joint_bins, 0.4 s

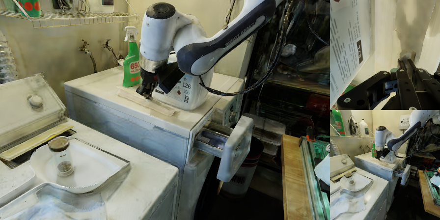R joints 6 24 10 -103 -42 132 46, 689 107 49, 30 -36 -88, 14 93 -34, 9. Camera 334 727 373, 36 -80 -47, -90 -44 5

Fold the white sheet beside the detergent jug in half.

143 149 116 158 102 91 124 123
